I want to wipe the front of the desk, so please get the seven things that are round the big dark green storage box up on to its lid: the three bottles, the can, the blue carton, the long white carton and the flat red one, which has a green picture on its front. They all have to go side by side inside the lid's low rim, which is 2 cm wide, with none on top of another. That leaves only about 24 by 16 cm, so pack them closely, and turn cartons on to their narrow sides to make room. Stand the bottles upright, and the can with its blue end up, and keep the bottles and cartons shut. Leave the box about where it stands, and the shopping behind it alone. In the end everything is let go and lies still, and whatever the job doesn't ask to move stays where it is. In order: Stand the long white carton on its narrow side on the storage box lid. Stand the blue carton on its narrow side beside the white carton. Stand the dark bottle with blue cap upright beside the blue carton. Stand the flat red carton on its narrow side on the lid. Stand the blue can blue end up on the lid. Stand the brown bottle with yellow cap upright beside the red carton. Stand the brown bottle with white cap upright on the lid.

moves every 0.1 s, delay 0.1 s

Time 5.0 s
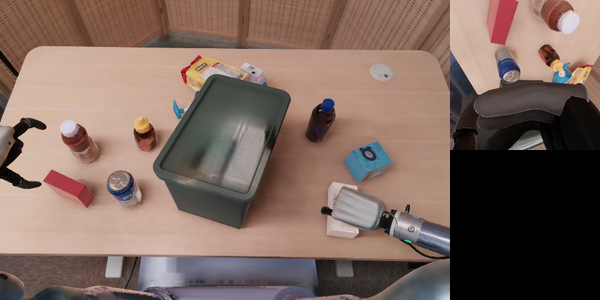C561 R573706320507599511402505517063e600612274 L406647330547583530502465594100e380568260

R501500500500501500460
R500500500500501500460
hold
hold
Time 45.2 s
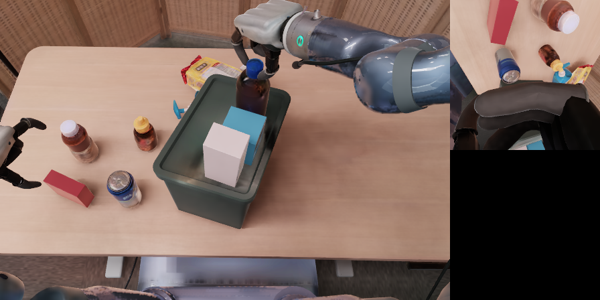C561 R511610353478596482434500576028e560521275 L406647330547583530502465594100e380568260

R501505500
R500506499
R500505500
R501504500
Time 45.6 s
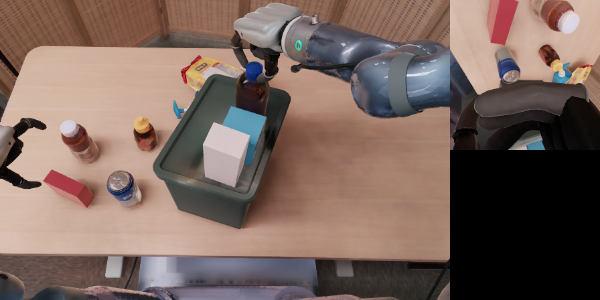C561 R511612353478596482435500576028e560522276 L406647330547583530502465594100e380568260

R501502499
R501502498
R501502499
R501502499
R501502499
R501502499
R500502499
R500502499
R500502499
R500500500
hold
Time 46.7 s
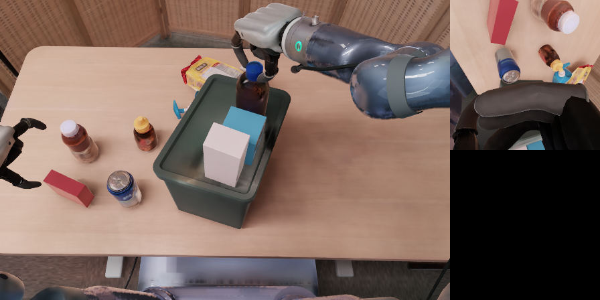C561 R511612353478596482435499576028e560522276 L406647330547583530502465594100e380568260

hold
hold
R500500500500500500520
R500500500500500500520
